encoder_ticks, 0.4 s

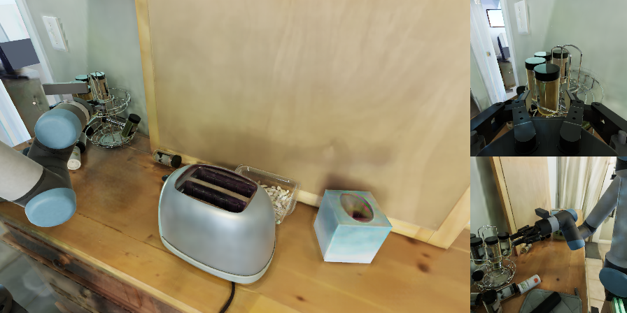R joints -208 -85 147 -207 -19 -33, 480 157 202, 69 70 -19, 71 -70 -1, 51. Camera 35 -561 526, 75 34 -57, 44 -90 5
-324,1081,3719,-304,1827,1676,51

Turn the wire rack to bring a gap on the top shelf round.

-378,808,3714,275,1770,1372,51
